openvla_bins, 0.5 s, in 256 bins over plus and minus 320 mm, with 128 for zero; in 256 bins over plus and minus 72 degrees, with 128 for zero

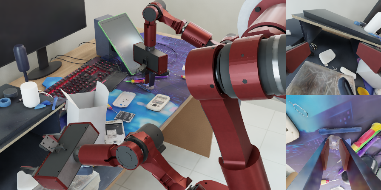R 28 -54 1410, 0 85 52, -63 -41 66, 19. L -260 146 852, -81 9 58, 36 -70 62, 92. Camera 716, 0 -85 -52

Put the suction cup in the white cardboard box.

128 130 129 128 128 128 54 128 128 128 128 128 128 254
